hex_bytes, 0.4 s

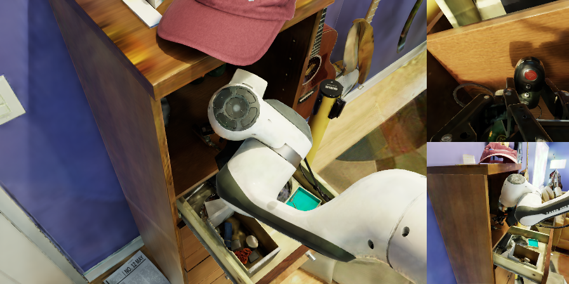R 44 727 549, 3 83 56, -95 20 -25, 32. Camera 764, 1 83 56, 100 -1 0

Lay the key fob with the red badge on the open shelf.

7FF8368867F18697FCFFF
